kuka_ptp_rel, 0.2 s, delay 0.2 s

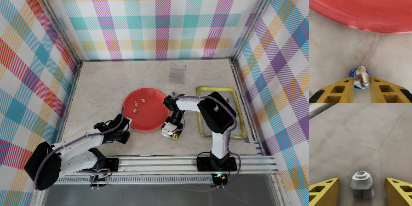R joints 38 111 62 -53 -29 -114, 166 -73 15, -44 26 -86, 51 86 0, 51. L joints -41 59 24 -35 -4 -16, 155 184 35, 28 -16 -95, -42 -91 2, 17. Camera -168 -3 946, 50 2 -86, -1 -100 -2

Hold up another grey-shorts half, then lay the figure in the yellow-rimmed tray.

R: GRIP(11.6)
L: PTP_REL {A1 0.25, A2 1.25, A3 -0.04, A4 -0.10, A5 0.07, A6 0.17}
L: GRIP(0.0)
